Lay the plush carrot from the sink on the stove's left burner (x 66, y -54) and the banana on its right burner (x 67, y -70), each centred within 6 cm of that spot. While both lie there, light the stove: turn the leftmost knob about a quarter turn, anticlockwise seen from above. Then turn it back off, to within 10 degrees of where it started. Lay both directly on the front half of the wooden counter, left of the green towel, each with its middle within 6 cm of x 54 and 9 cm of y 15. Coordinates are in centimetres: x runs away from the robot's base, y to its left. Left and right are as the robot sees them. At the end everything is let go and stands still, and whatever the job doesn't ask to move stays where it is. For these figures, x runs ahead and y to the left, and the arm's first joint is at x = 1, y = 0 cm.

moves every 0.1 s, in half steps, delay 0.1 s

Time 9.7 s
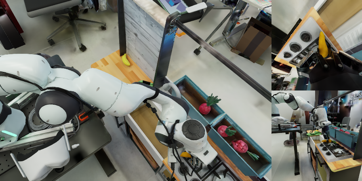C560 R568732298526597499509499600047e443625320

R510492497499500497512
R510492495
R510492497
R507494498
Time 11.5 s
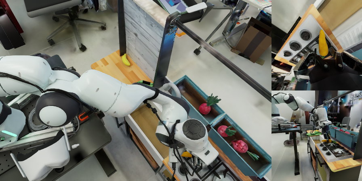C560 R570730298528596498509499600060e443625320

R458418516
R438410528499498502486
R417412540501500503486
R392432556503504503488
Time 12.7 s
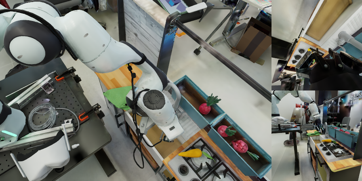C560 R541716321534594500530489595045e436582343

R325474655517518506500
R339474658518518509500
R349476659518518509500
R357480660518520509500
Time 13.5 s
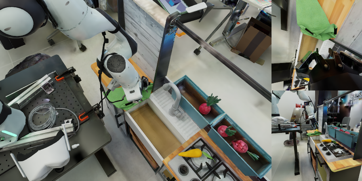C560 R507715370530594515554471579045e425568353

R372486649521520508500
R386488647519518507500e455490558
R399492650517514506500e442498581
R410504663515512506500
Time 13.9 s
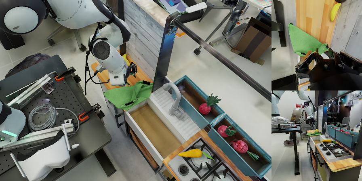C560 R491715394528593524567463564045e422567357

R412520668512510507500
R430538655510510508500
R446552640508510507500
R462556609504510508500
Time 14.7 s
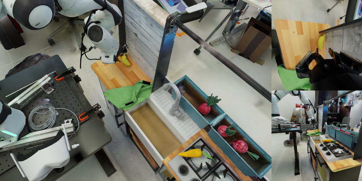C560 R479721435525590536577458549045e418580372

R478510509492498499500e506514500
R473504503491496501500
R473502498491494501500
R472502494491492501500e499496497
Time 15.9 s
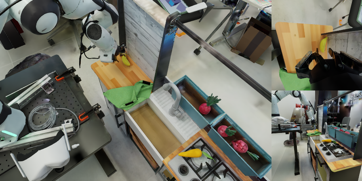C560 R476724437525591533577461551045e419584373

R503492499
R499496502
R496500505
R496502505
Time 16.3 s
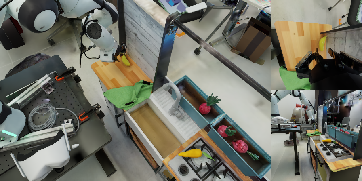C560 R477723436526591533577460550045e419582373

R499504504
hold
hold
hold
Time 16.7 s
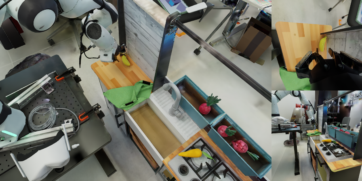C560 R477723436525591533577460551045e418582373

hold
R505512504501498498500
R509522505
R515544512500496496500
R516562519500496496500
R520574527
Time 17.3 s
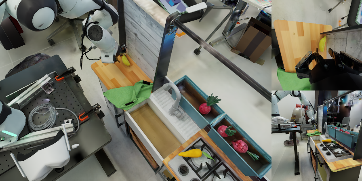C560 R478726437525590535575459552045e418584375

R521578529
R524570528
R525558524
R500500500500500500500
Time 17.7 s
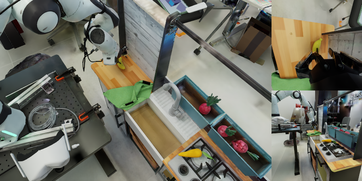C560 R479730439525590535574459553046e417589377

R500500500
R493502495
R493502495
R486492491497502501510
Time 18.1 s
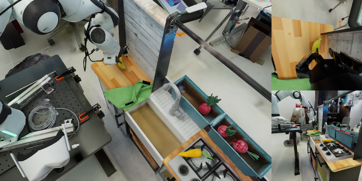C560 R479730439525590535574458553046e418589377

R480482486497502503510
R468482477488508510508
R459482472479514516500
R464492472476516519500e592588419
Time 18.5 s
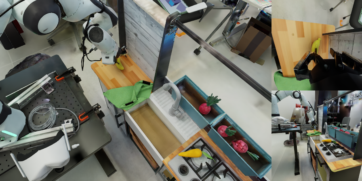C560 R475729438524592532576461553056e419589375

R483506472476520523500e564602453
R504540482484516520500
R514570497489510513500
R511580506493506506500
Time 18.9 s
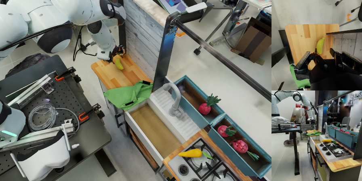C560 R472728434518596522582473550055e428597368

R505576508492504504500
R508560507493502502500
R510544508494502500500
R513528505494502500460
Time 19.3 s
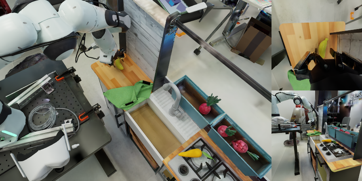C560 R471736435516596521583475549055e428606369

R513518500494502500460
R512510496494502500460
R510508495494500500460
R507508494494500500465
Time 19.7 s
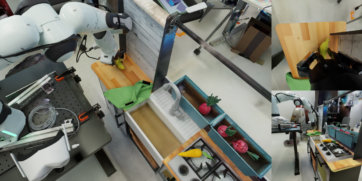C560 R472738436516596521583475549031e427609371

R507510494496500500469
R507510494496502499470
R506510496498502499470
R504508495
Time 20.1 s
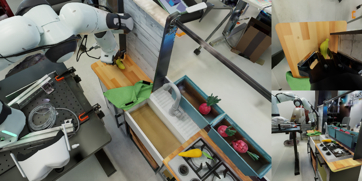C560 R472738436516597519583476550029e426610371

R500500500
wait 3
R497496497501498496490
R494490493502498490490
R488480485503496480490
R480468478506494472490
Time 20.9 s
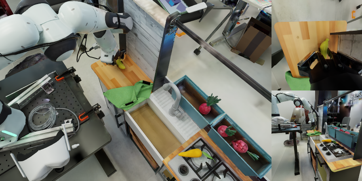C560 R473738436519596519582474551029e424609374

R470458465509488471490
R460448453507482475490e307358606
R442446449506474485490e332376579
R446444437505468493490
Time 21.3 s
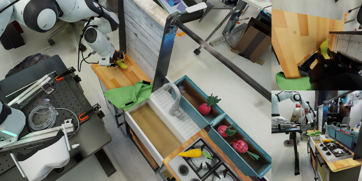C560 R473736436535591524569458559028e406595387

R461456421502458505490
R476470404501450515490
R486480399499442521490
R486482401499438525490
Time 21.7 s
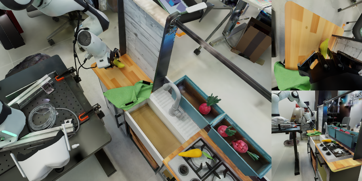C560 R472733429530591529550459576028e396587391

R476480410498436527490
R463480420498436529490
R453484431496440528490
R448490438497446526490
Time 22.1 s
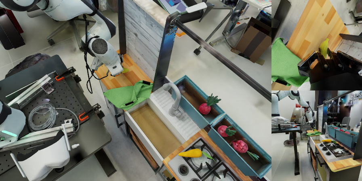C560 R476733420513594533524465591028e404583385

R447506448498462523490
R446522455499476521490
R448528462499488519490
R453532466500496517490
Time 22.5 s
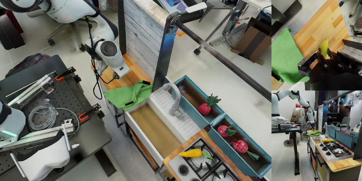C560 R474735417504595532509467594028e406582383

R459524468501500515519
R463516473501502515519
R467508479503502514519
R468504482503504514514
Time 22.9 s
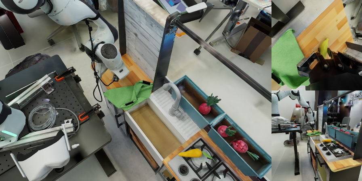C560 R473737415503595531507469595038e407584384

R468502482503504514505
R468504482503504514500
R472502479503504514500
R477498481502504511500
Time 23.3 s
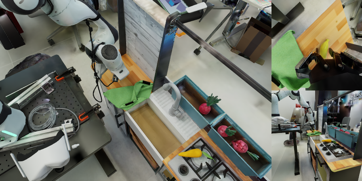C560 R471739415500595532509468594048e408584383

R483494487500502506500
R489488496
R492486504
R493488506
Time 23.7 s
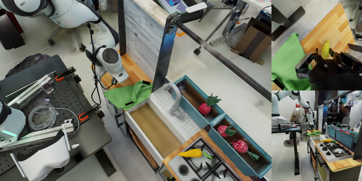C560 R469739412497595532510468594048e409583382

R497492503
hold
R501504496
R501506496
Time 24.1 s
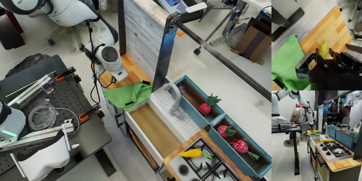C560 R469737413497594533511467594048e409581381

R503506497
R505506498
R505504498
R507504498
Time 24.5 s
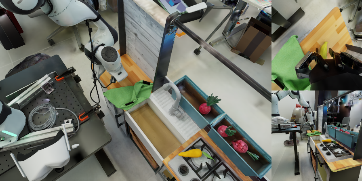C560 R468737413497594533511468594048e408581381

R505504498
R505506498
R503506497
R503506499
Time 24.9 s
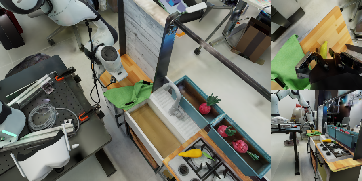C560 R469737413498595532511468594048e408581382

R502506501
R503504503
R503502503
R505500504
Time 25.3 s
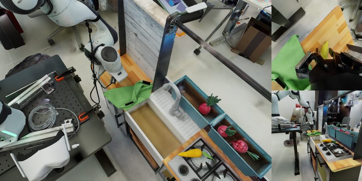C560 R468738413497595532510469594048e408582382

R505500504
R503500503
hold
hold
hold
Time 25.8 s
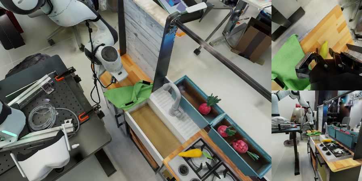C560 R469738413498595532510468594048e408582382

hold
R501488496
R501476492
R497454490495508496492
R489434490488516491492
R474432501478528483494
R457436512470538478500
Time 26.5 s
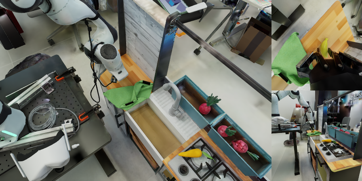C560 R472735412503596528515471595039e405580383

R446450518463544473500
R445466516464540476500
R457476507471534481500
R469488497471534481500
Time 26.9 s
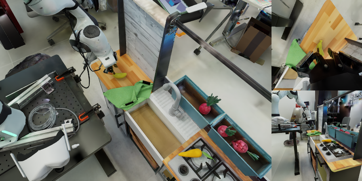C560 R466728417519598511531484594039e389578390

R487494484477528483500
R489498483471534481500
R484500486469536480500
R483498489463540478500
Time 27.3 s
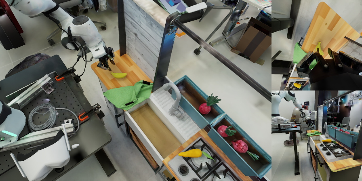C560 R462725420529596496544490589039e369584397

R485498494466536477500
R491502497470530478500
R502508490478524485500
R510510480482518491500
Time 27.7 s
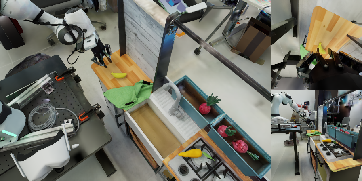C560 R457724423538589476558497581039e349597399

R516510474488514498500
R514506473491510501500
R508504473494506504500
R501504475493506506500
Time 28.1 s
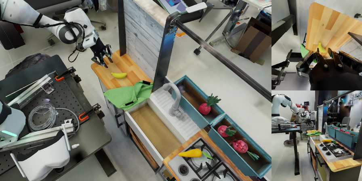C560 R459724423541587473561496579039e345603399

R498506478495506509500
R499504480495504507500
R500504487
R500504494
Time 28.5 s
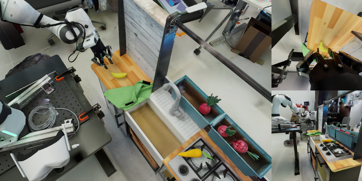C560 R459724420539587469563499578039e346603399

hold
R497502503
R496502505
R497502503
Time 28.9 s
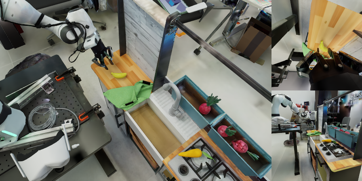C560 R460725420538587469563500578039e346603399

R497502501
hold
hold
hold
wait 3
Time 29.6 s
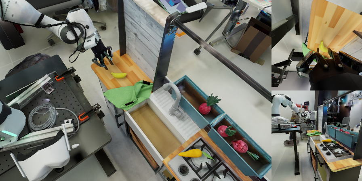C560 R460725420538587469563500578039e347603399

hold
R502510501497502497500
R505522498495502492500
R511542493492504488500
R519560490489506483500
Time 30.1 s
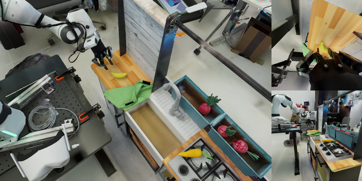C560 R459726420538587469562501578039e347604399

R525568486490506486500
R527568484492504486500e520570503
R526556488493504489500e524552505
R523542496497504490500
